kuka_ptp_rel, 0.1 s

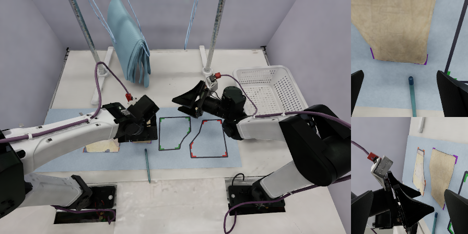R joints 24 98 33 54 -36 68, 315 -26 148, 48 86 -15, 16 -26 -95, 90. L joints -44 88 52 -40 -16 -47, 216 129 55, 35 4 -94, 9 -100 -1, 91. Camera -10 7 692, 44 -3 -90, -1 -100 3

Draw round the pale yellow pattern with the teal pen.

R: GRIP(91.2)
L: PTP_REL {A1 0.05, A2 0.04, A3 -0.02, A4 0.05, A5 0.01, A6 0.06}
L: GRIP(91.2)
